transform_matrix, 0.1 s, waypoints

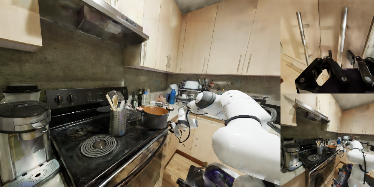R 661 500 422, 20 83 -51, 2 52 85, 44. Camera -376 149 967, 80 58 -17, 59 -80 6
matrix: -0.980 0.022 0.196 0.661 0.179 0.521 0.835 0.500 -0.083 0.853 -0.515 0.422; gripper: 0.044

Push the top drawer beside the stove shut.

matrix: -0.981 0.026 0.191 0.649 0.177 0.517 0.838 0.445 -0.077 0.856 -0.512 0.455
